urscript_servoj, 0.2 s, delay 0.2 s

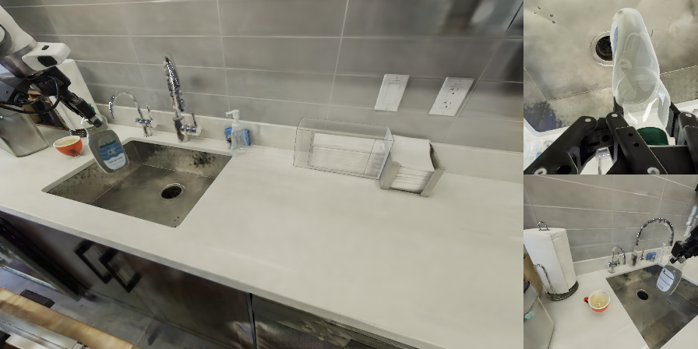R joints -6 -11 18 -148 -13 156 41, 504 97 219, 34 -8 -94, 28 96 2, 40. Camera 71 -579 482, 75 24 -61, 30 -95 -2
servoj([-0.1001, -0.1909, 0.3179, -2.5785, -0.2345, 2.7271, 0.7073])
rq_move(139)

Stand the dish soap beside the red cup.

servoj([-0.0563, -0.1869, 0.4325, -2.5414, -0.2806, 2.6607, 0.8566])
rq_move(255)
